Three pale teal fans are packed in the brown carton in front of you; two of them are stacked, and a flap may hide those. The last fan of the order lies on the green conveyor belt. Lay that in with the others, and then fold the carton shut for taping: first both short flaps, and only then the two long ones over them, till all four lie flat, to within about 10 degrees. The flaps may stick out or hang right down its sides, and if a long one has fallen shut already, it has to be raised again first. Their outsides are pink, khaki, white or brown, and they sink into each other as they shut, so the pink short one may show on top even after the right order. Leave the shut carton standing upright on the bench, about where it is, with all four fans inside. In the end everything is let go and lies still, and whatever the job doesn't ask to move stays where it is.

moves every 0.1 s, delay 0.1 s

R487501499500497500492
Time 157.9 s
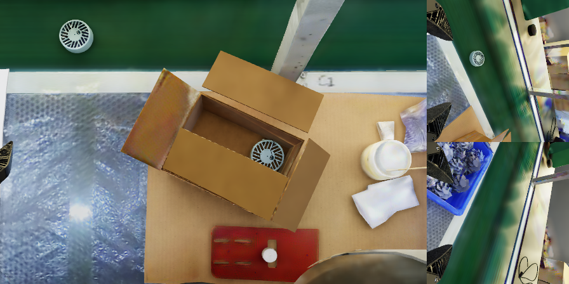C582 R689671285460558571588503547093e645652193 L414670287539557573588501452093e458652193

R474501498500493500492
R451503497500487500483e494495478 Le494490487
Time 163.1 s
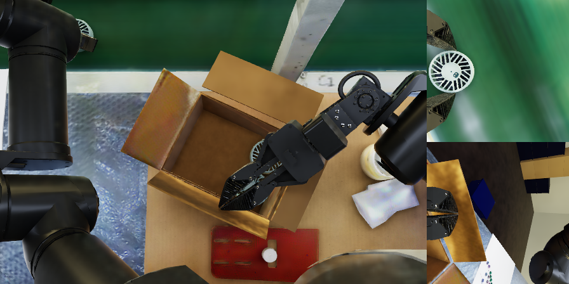C582 R500677251425535444439495579000e619662239 L427725341511597523590500457065e450639254

hold
hold
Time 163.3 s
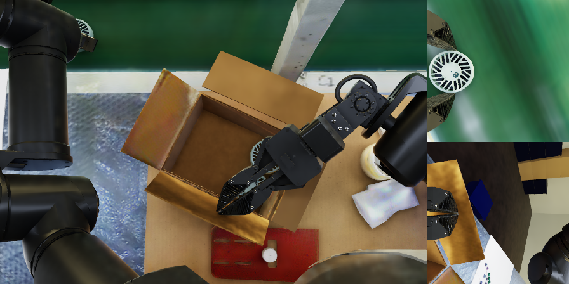C582 R500677252425536444438495579000e620661240 L427725341511597523590500457065e450639254

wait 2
R511499504500505500500 L501489496501502499490
R522498508500510499500 L501478492502505498490
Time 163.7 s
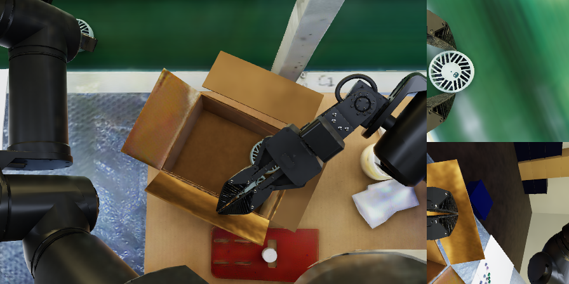C582 R502677252424536446441495580000e622661238 L429724341512597523590499456065e448639252

R541498511498516498500 L500462482503509498490
R553497512498521498500 L503453473504511498490
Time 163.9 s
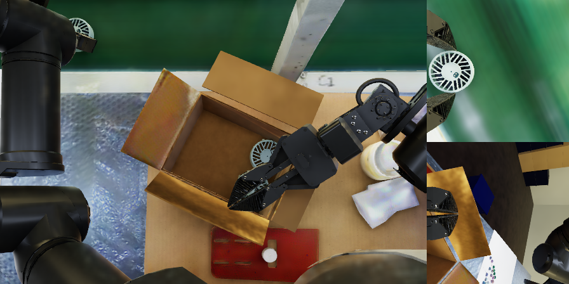C582 R509676255419537454450497586000e630661232 L429717338516596524587498451065e444638246

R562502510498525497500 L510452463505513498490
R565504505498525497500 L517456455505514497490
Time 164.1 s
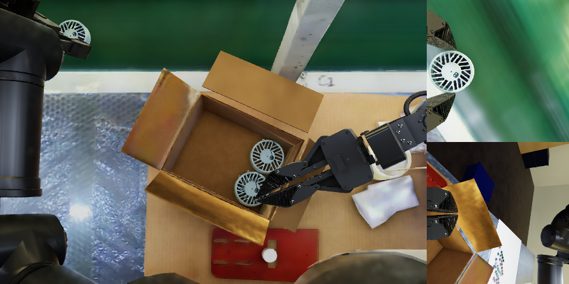C582 R521676257413538470466498594000e642657220 L432707331521594526582498443063e438636236

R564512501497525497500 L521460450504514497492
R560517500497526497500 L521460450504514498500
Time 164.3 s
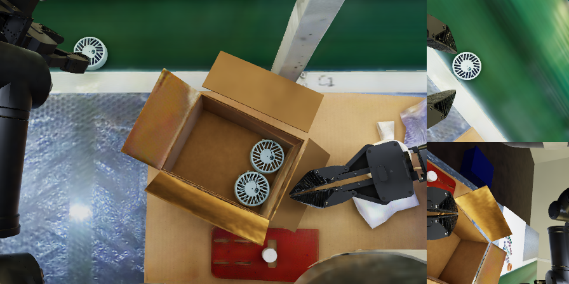C582 R534678258409539486484499599000e654649206 L436699321527593526576497435055e433634225

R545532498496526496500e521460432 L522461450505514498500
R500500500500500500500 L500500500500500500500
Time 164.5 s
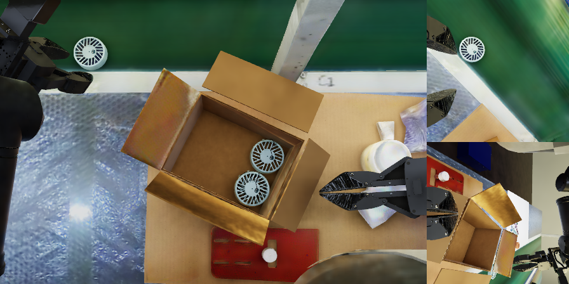C582 R544683259409541503503500600000e658644196 L441691311531591526568498427055e432633217

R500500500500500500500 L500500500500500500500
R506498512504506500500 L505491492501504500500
